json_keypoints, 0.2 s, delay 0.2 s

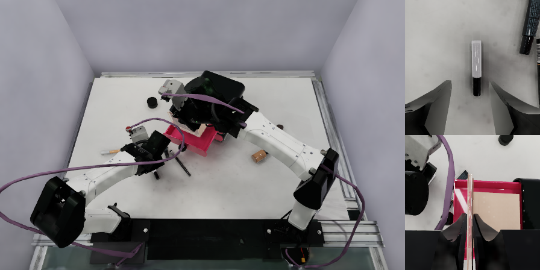R 291 81 299, 45 68 -58, 88 -45 15, 5. L 234 222 75, 50 28 -82, 47 -88 -2, 49. Camera -163 1 959, 51 2 -86, 1 -100 -2
{"right": {"points": [237.0, -1.0, 368.0, 279.7, 86.4, 296.6, 301.6, 75.2, 300.4]}, "left": {"points": [174.2, 189.0, 173.5, 250.3, 191.8, 74.5, 218.0, 253.2, 75.6]}}

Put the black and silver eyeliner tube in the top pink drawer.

{"right": {"points": [237.0, -1.0, 368.0, 281.8, 85.3, 297.0, 299.4, 76.3, 300.0]}, "left": {"points": [178.0, 186.9, 157.2, 254.5, 189.2, 58.6, 222.8, 250.3, 59.4]}}
